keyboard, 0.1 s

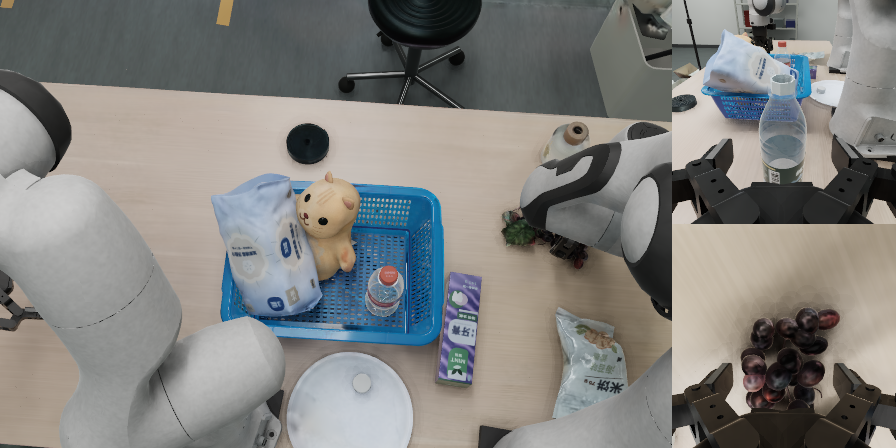R 422 1031 408, 0 100 0, -54 0 -84, 85. L -422 871 265, 94 34 3, 3 0 -100, 85. Camera 1055, 0 92 38, 100 0 0

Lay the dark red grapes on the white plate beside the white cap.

R> f1 x1
